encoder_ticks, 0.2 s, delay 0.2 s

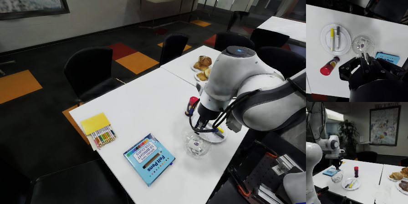R joints 33 3 -10 -154 -1 156 5, 375 158 132, -2 -2 -100, -30 95 -1, 14. Camera 248 528 607, 54 -46 -71, -58 -81 8
2426,2079,1932,296,2042,3826,2107,14

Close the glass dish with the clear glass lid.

2428,2070,1934,239,2049,3886,2105,0
